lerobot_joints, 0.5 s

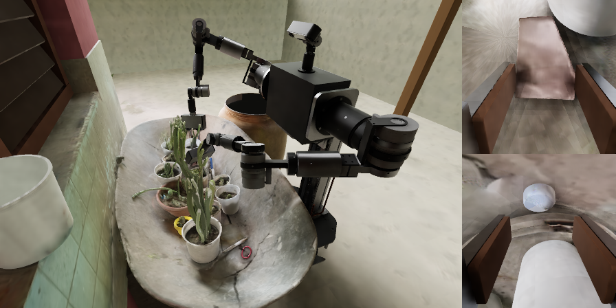R joints 22 62 -52 -110 -77 -34 15, 422 -393 62, 2 21 -98, -78 61 11, 37. L joints 5 117 27 -58 -83 32 -21, 475 -228 23, 21 -56 -80, -96 -28 -6, 34. Camera 630 815 791, -28 -78 -56, -94 34 0
{"right_j1.pos": 22.3, "right_j2.pos": 62.2, "right_j3.pos": -51.6, "right_j4.pos": -110.3, "right_j5.pos": -76.6, "right_j6.pos": -34.5, "right_j7.pos": 14.5, "right_grip.pos": 50, "left_j1.pos": 5.4, "left_j2.pos": 116.7, "left_j3.pos": 27.1, "left_j4.pos": -58.2, "left_j5.pos": -82.8, "left_j6.pos": 32.1, "left_j7.pos": -20.8, "left_grip.pos": 46}

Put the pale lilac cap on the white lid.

{"right_j1.pos": 16.8, "right_j2.pos": 67.3, "right_j3.pos": -52.8, "right_j4.pos": -106.9, "right_j5.pos": -80.5, "right_j6.pos": -33.1, "right_j7.pos": 19.0, "right_grip.pos": 51, "left_j1.pos": 4.3, "left_j2.pos": 115.9, "left_j3.pos": 26.7, "left_j4.pos": -60.4, "left_j5.pos": -81.9, "left_j6.pos": 32.4, "left_j7.pos": -22.5, "left_grip.pos": 60}
